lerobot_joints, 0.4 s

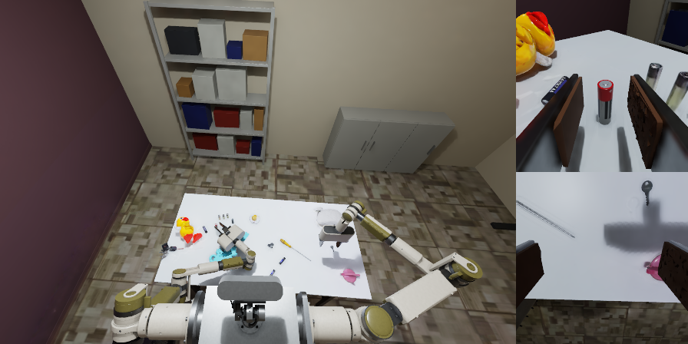R joints -2 24 -108 90 89 43, 382 -412 190, -3 1 -100, -2 -100 -1, 84. L joints 52 96 -56 23 111 -120, 534 221 58, 66 72 -24, 74 -68 0, 32. Camera -73 -5 1317, 65 -1 -76, 1 -100 2
{"right_j1.pos": -2.0, "right_j2.pos": 23.6, "right_j3.pos": -107.6, "right_j4.pos": 90.0, "right_j5.pos": 89.4, "right_j6.pos": 42.5, "right_grip.pos": 100, "left_j1.pos": 51.8, "left_j2.pos": 95.6, "left_j3.pos": -56.3, "left_j4.pos": 23.4, "left_j5.pos": 110.6, "left_j6.pos": -119.8, "left_grip.pos": 38}

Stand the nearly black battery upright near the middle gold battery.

{"right_j1.pos": -2.0, "right_j2.pos": 23.6, "right_j3.pos": -107.6, "right_j4.pos": 90.0, "right_j5.pos": 89.4, "right_j6.pos": 42.5, "right_grip.pos": 100, "left_j1.pos": 43.1, "left_j2.pos": 81.9, "left_j3.pos": -86.2, "left_j4.pos": 4.8, "left_j5.pos": 111.2, "left_j6.pos": -107.1, "left_grip.pos": 38}
